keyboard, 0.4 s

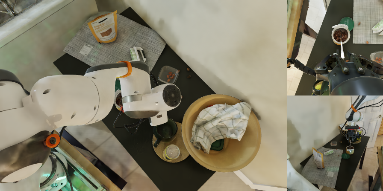R -22 1008 277, -32 93 17, 49 1 87, 38. Camera 1104, 0 95 30, 100 0 0

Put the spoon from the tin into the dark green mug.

> a1 f1 x1
